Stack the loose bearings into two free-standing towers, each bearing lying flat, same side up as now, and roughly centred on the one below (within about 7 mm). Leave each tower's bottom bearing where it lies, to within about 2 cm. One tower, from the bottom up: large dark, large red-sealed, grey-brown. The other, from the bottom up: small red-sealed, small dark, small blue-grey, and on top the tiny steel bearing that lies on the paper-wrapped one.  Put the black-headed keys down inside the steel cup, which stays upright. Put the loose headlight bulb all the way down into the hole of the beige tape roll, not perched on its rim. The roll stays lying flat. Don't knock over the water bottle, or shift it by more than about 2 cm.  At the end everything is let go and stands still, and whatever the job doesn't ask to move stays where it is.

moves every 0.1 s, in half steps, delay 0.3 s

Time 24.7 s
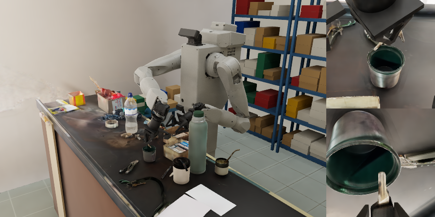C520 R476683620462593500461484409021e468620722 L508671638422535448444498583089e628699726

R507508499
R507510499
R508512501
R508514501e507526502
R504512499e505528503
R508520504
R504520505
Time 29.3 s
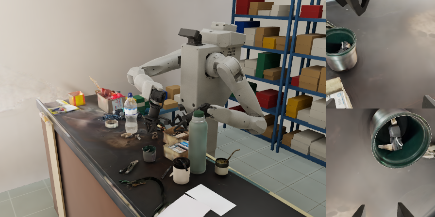C520 R479671636479597491458483411027e454624741 L511674651412545489485496599068e650691698

R492496572495500488505e460494577 L505508522498526491500
R485492572496500493505 L505510522498526491493
R485488572496502495505 L504510520498526491493e522450408
R488488567498502494500 L504508520498524491500e520446405
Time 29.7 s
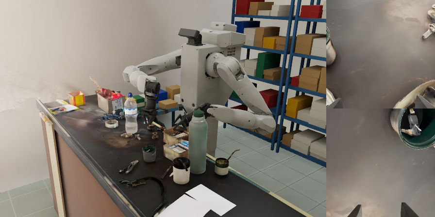C520 R478668649490599486457483411033e446625756 L513676656414551504504497600061e657683683

R492498572499500496506e475486570 L502508524497528490493e513442400
R495502575500500497505e475482573 L502510522495528488493
R492500575 L500506518494526490500
R488490570500500500505 L498504520494524492500
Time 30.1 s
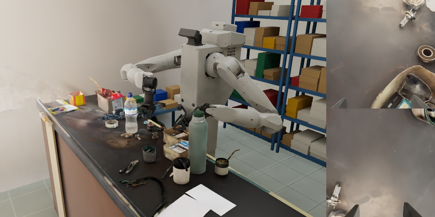C520 R476665661493598483456482412039e440624770 L514678661419556519521497598050e660675668

R491492573498500501505 L498504523495526491500e487440409
R494498570 L497504518495526491500e483436408
R492502572503500503506e489474564 L496502517492528491500e474434404
R495504575504500505505e489470564 L493500516489528491500
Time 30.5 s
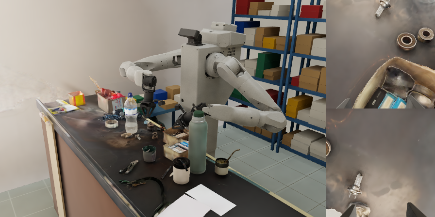C520 R475665676492598484457482412045e437622782 L514679667428561532538496593046e658667653

R494500570502500506500 L492498515491524492500
R490494566499500506500 L490496513492524494500
R491500573502500506500 L487498516491524495500e450462437
R491502570502500506500 L487498516489524493500e448464441
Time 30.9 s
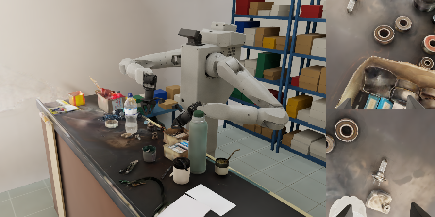C520 R475666690491598486458483411049e435619795 L513680672440567543555496584046e653657638

R491504570 L486496514488526492500e441472445
R491502573501502504500 L481496518488530492500e431486451
R489502571e508482572 L481496521486530493500e426492458
R489504571503502503500 L479498525485534492500e417498460
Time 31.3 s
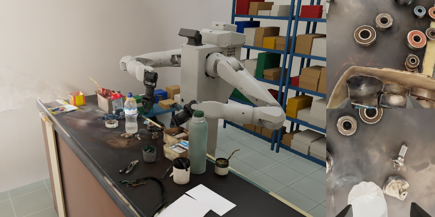C520 R474666703487598486459482411049e435617808 L512681677449571548566496575046e645654630

R487498571 L478498526482536491500e407500460
R487500568 L476496528482536491500e404504463
R484502571498504501500 L474498532482540491500e398504465
R483504574500506500500 L474498537482542491500e389506467
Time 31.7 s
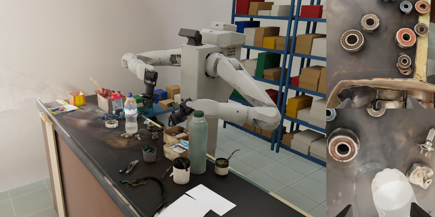C520 R473668717486598489458484411049e437614822 L511682681459576551576497565046e637653625

R487504571 L474498537481542493500e390506472
R484504571499506496500 L474500537479542494500e386504473
R482504572496508495500e551506598 L474502537478544492500e384504477
R483506574499508496500e553504594 L475500536479542494500e390502480
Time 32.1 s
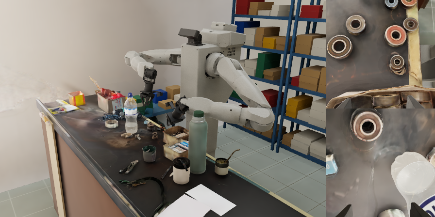C520 R469667731485598488456483412049e443613839 L510683685471580552585497553046e626653621

R483512577499510493500 L474500537479542497500e391502485
R482510578498510491500 L475502536479540497500e393500488
R481506574499510493500 L477500535482538500500e404498491
R475502576496512493500 L477500532483534501500e414496494
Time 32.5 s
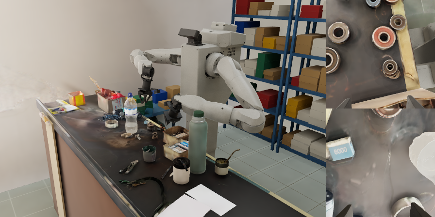C520 R466668743487598487452482414049e452612856 L508685690484586549593497536046e613654619

R476502575495512491500 L480500529486530502500
R477502572495510491500 L484500524488524502500
R473504574495512491500 L487502522488524502500
R471502574494514490500 L491506523487526503500
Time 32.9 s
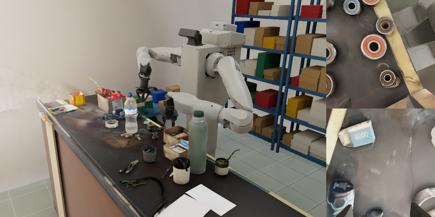C520 R462668756491598484446482418049e464609872 L506687697496591541599498513046e598654617

R472502570495514491500 L492506525488524502500e444480495
R470502570495514491500 L489504525490524503500e442474493
R471502571493514488500 L488504520488526505500
R471502568491514489500 L487504519488524505500
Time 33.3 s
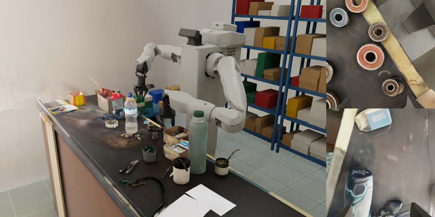C520 R457668770496598480439482423049e479603885 L505689702503594533600498496046e588653617

R482500544496510495500e542472522 L492510528485528504500
R493500516e514482507 L495516535484534506500e426470502
R503506500 L495514541485536507500e420460501
R510508499 L489508533485534510500e424460503
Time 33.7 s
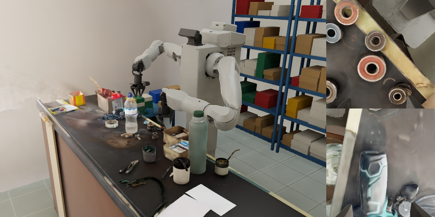C520 R452668782500597476432483429049e490599892 L504692705506597524598499479046e577649617

R506504501 L482500523488524510500
L486502514494514508500
L496512511497510503500
L503518510496510501500e480486501
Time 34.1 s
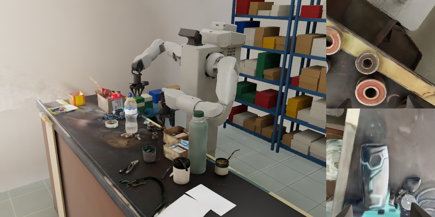C520 R452668781500597476432482429049e492598893 L504695712506599513591499458046e566645618

L498514510497508503500e480484501
L494508508495508504500
L488504507497508505500
L494508508498508504500
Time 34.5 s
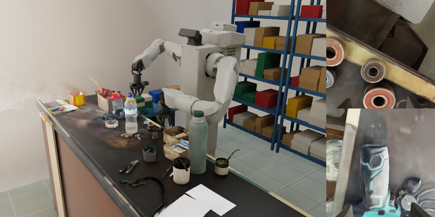C520 R452668781500597476432482429049e492598893 L506699714507599509588498452046e562644619

L498508507
L497502503
L496500501
hold
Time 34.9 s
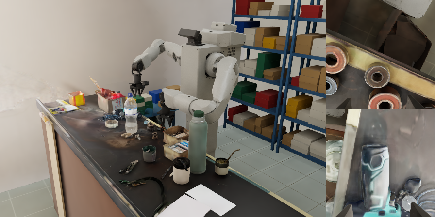C520 R452668781500597476432483429049e492598893 L505699715505600508586500449046e559643620

L496500501
L496500501
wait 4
L501512502
L503524503
L504534505
L508536506
L505530506
L504526507e510530512
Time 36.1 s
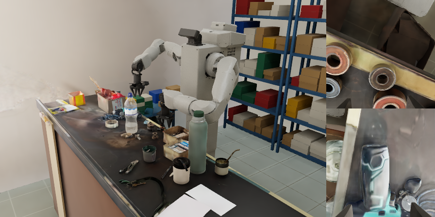C520 R452668781500597476432483429049e492598893 L504703715504600508586501448046e560644620

L504520505e513530513
L508518506
L507512502
L503506500
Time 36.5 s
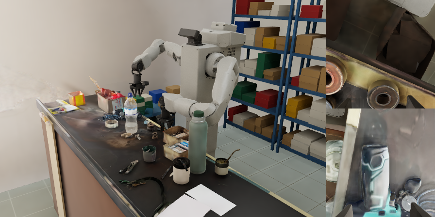C520 R452668781500597476432483429049e492598893 L503708716502600508586502448046e561648622

L503506500
L502506499e508514506
L502504499499498498460e507514505
L502506499499498498460
L497504500500500500469
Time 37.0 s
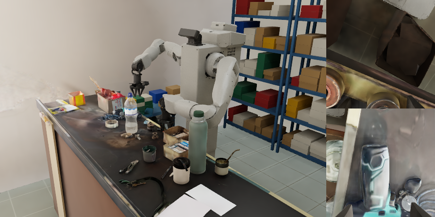C520 R452668781500597476432483429049e492598893 L504709717504600508585501448046e562650623

L502504499500500500474
L502504499500498500475
L502504499500498500475
L497482500500502500490
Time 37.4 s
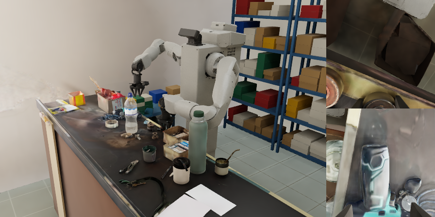C520 R452668781500597476432483429049e492598893 L504710717504600508586500448027e561651623

L496460501
L483444511500514500490
L468436524500524500490
L457436533500528503490
L458438537500528503490
L475464526500520500490e444458511
L487490516500512500490e463464502
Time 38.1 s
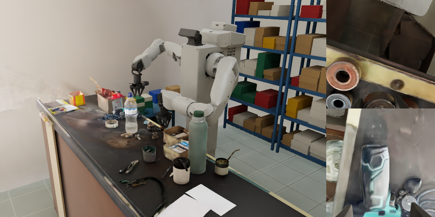C520 R452668781500597476432483429049e492598893 L500700720505600507578500438027e554647625

L491502508498508501490
L494506508500506500490
L496506511500506500490
L499502508
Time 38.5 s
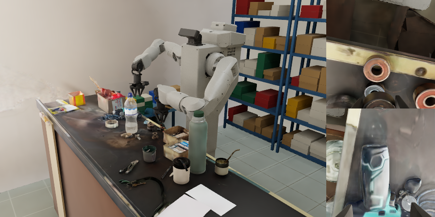C520 R452668781500597476432483429049e492598893 L496696724506600506571500430027e545642627

L501496507
L500494503
L501496502
L501496502
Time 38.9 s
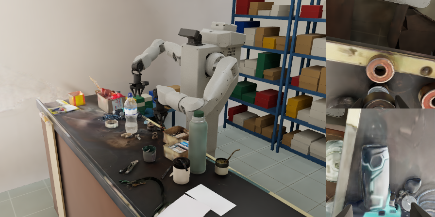C520 R452668781500597476432483429049e492598893 L495697725507600506570499428027e545642628

L501496502
hold
L503508503
L505520503
L507528505
L508528506
L505522506
L504516505
L504514505
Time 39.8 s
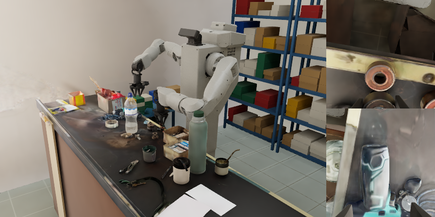C520 R452668781500597476432483429049e492598893 L497701726507600506570499428027e545644628

L503516503
L503510503
L501508502e509518505
L503510503e512520505
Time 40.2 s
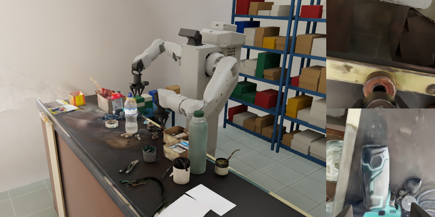C520 R452668781500597476432483429049e492598893 L497704726507600506569499428027e546646629

L504512505
L506510501
L502504499
hold
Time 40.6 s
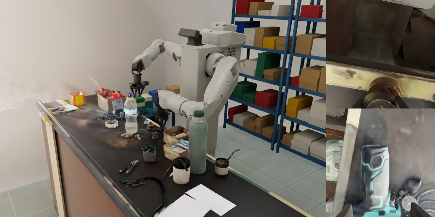C520 R452668781500597476432483429049e492598893 L497706728506600507570501428027e547648630

hold
hold
L499500496
L499498493
L502498493
L503500495
L502500496
L500500497
L500500497
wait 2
L500500497500500500514
L500500497500500500511
L500500500500500500510
hold
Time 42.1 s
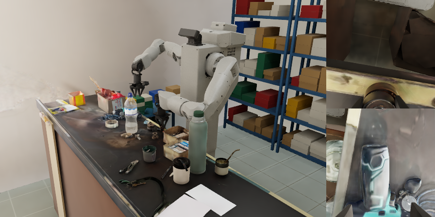C520 R452668781500597476432483429049e492598893 L498707727506600507569500428027e547649630

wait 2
L499484498
L496468498
L487464490498512504500
L477468485495520507500
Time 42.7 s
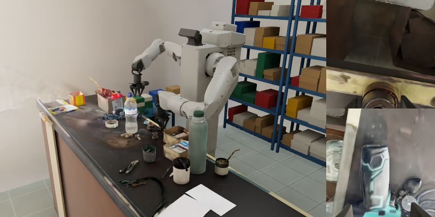C520 R452668781500597476432483429049e492598893 L498706727506600506569500428036e547648629

L477476482495522507509
L480482485495520507509
L483488489497516505506
L489494493498510504500
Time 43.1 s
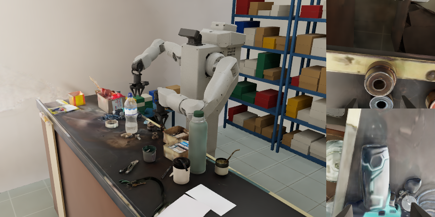C520 R452668781500597476432483429049e492598893 L495700724504600504561501421039e545644628

L491504495497508503500
L492510494497508503500
L492512496500510503500
L491512495500508503500
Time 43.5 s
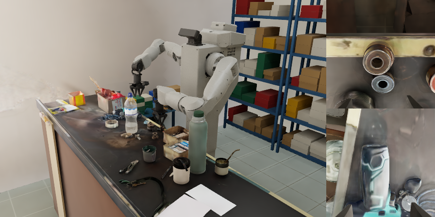C520 R452668781500597476432483429049e492598893 L492698723502600502553501415044e544641627

L492508496
L496504498
hold
hold
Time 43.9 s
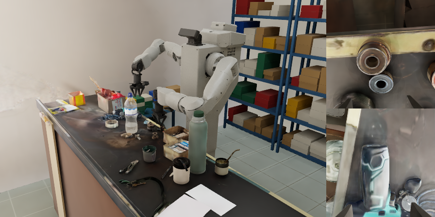C520 R452668781500597476432483429049e492598893 L492701722501600501549500413044e544641627

hold
L499510498
L499522498
L502530499
L502530499
L504528502e516536510
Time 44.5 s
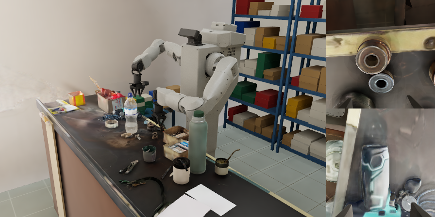C520 R452668781500597476432483429049e492598893 L491702721500600500549501413044e545642627

L504524502e519540510
L507522505
L508518501
L500510497
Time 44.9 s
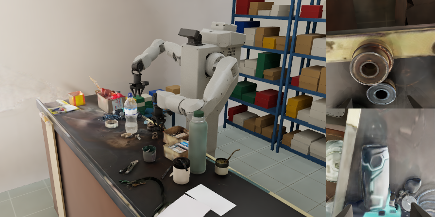C520 R452668781500597476432483429049e492598893 L490707722499600502549502413044e546645628

L500506497
L502506499e511520507
L502504499e511522507
L506506501499500498460
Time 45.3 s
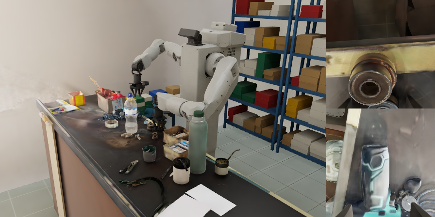C520 R452668781500597476432483429049e492598893 L491709722500600501548501413044e548648629

L506506498499500498460
L502502499500500500470
L502502499500500500476
L500502497499500498476
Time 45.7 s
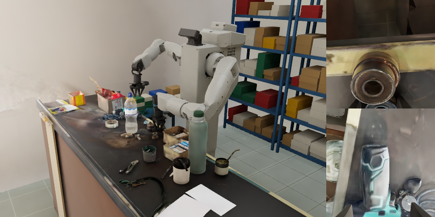C520 R452668781500597476432483429049e492598893 L491710722499600501548501412025e548650630

L500500497500500500476
L502480499500498500490
L503460500500496500490
L511442509500482500490
L512432521501470502490
L519434526500466500490
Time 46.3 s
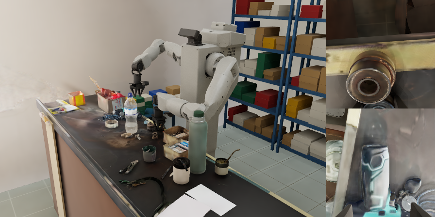C520 R452668781500597476432483429049e492598893 L492708721500600500549500413025e548650630

L523438528502464499490e466458497
L516466526503476500490e466454494
L503486516500488503490
L501502510500492503490
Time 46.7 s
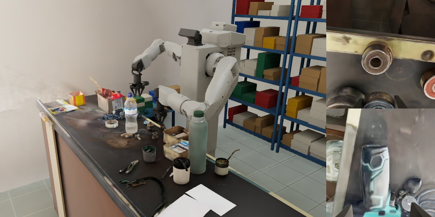C520 R452668781500597476432483429049e492598893 L495696724502600500570499428025e546647629

L510514512500492500490
L509510511e490488501
L502502509e487484500
L497494505
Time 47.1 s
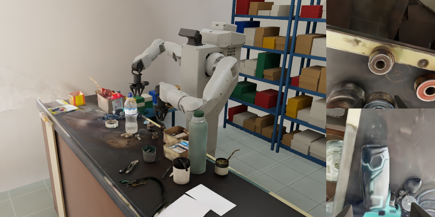C520 R452668781500597476432483429049e492598893 L496694725500600500575500434025e543642629

L494492505
L499498506
L499498506
L501498504
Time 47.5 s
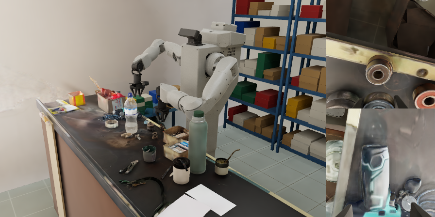C520 R452668781500597476432483429049e492598893 L497695726500600500575500434025e543641629

hold
hold
hold
L501510502
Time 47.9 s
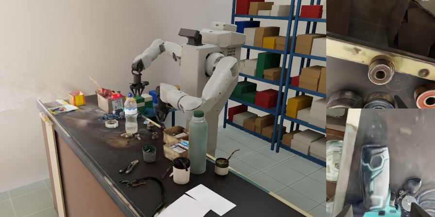C520 R452668781500597476432483429049e492598893 L497695726500600500575500434025e542642629

L503522503
L504528505
L504528505
L505522503
L503518503
L503516503
L503516503
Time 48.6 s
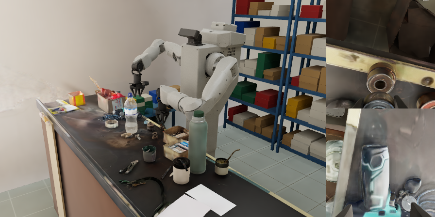C520 R452668781500597476432483429049e492598893 L497700727500600500575500434025e543643629

L503516503
L503516503
L503512503
L503508503
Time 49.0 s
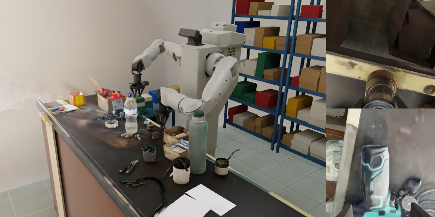C520 R452668781500597476432483429049e492598893 L498702727500600500575500434025e543645630

hold
hold
hold
hold
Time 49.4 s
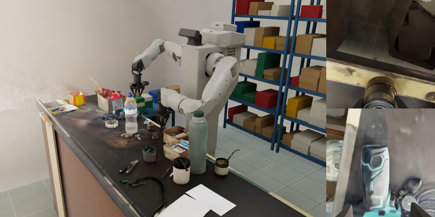C520 R452668781500597476432483429049e492598893 L498704728500600500575500434025e544645630

L499500498
L498500494
L498500494
L496500493
L496498495
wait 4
L499500496
L499500493
L498500491
L498500491
L499500496
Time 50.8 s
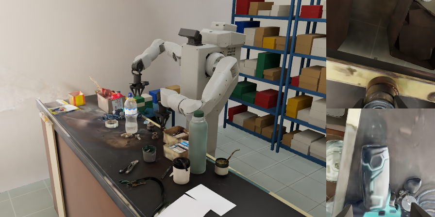C520 R452668781500597476432483429049e492598893 L497704727500600500575500434025e544645630

hold
hold
hold
L500500500500500500514
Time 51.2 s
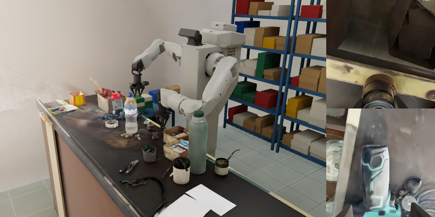C520 R452668781500597476432483429049e492598893 L497704727500600500575500434025e544645630

L499500498500500500511
L499500498500500500510
hold
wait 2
L500482497500498500500
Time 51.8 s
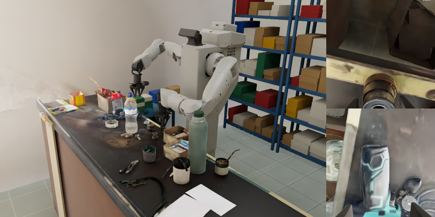C520 R452668781500597476432483429049e492598893 L497704726500600500575500434034e544645629

L501462494500496500500
L497458471495484504500
L500464453492474506500
L509486443493470504523
L516502445496474501523
L515506459497480500512
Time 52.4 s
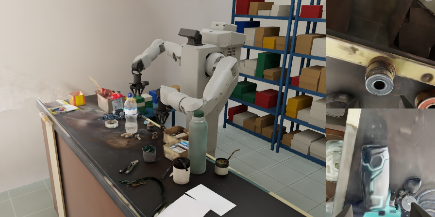C520 R452668781500597476432483429049e492598893 L496697723497600499581502441034e546642627

L517508470502484499500
L518508477503486497500
L519510482503486497500
L514508483503488497500
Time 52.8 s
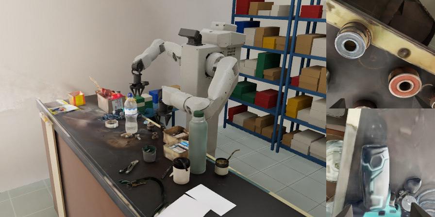C520 R452668781500597476432483429049e492598893 L498697713497600496589501454056e553640622

L513506487503490497500
L509504492502492499500
L505508493503490500500
L502510493504486499500
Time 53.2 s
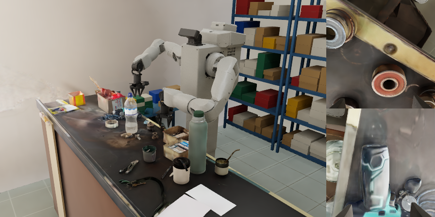C520 R452668781500597476432483429049e492598893 L501699709499600498592500461056e558641620

L505512491503482497500
L506508495502488499500
L502504499
hold
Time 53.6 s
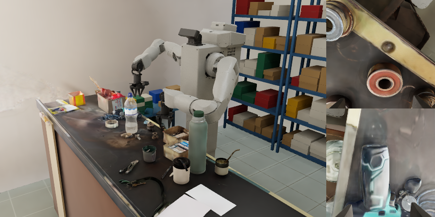C520 R452668781500597476432483429049e492598893 L502700708500600500595500470056e561643619

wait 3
L501512502
L501522502
L503530500
L503532500
